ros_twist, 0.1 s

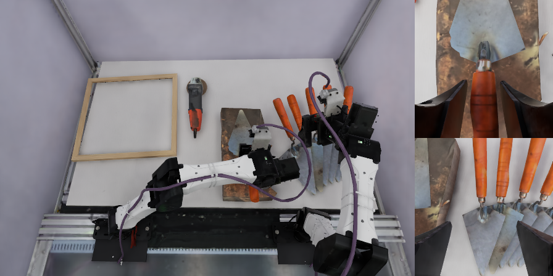R 284 -325 212, 75 24 -62, 31 -95 -1, 88. L 216 -124 121, 76 11 -64, 5 -99 -10, 46. Camera -142 -19 964, 46 4 -88, 2 -100 -3

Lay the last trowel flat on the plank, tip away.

right_twist: {linear: {x: 0.000, y: 0.000, z: 0.000}, angular: {x: 0.00, y: 0.00, z: 0.00}}
right_gripper: {position: 0.088}
left_twist: {linear: {x: 0.001, y: -0.002, z: 0.121}, angular: {x: -0.16, y: -0.09, z: 0.00}}
left_gripper: {position: 0.086}
